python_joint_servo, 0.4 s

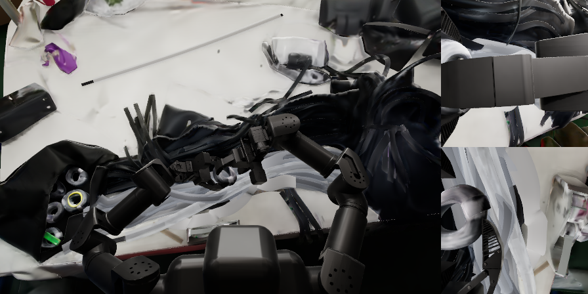R joints -80 -32 81 -81 7 -54 66, 401 0 168, -17 45 -88, -15 87 47, 94. L joints -36 47 -42 -124 36 47 -38, 406 -1 155, 12 -82 -55, -99 -15 0, 83. Camera 43 50 1207, 42 -3 -91, -4 -100 1
right.servo_j([-1.395, -0.552, 1.411, -1.410, 0.129, -0.944, 1.150])
right.gripper.move(0.094)
left.servo_j([-0.627, 0.812, -0.731, -2.163, 0.634, 0.826, -0.663])
left.gripper.move(0.083)

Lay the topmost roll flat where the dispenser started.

right.servo_j([-1.368, -0.536, 1.412, -1.404, 0.173, -0.931, 1.124])
left.gripper.move(0.055)
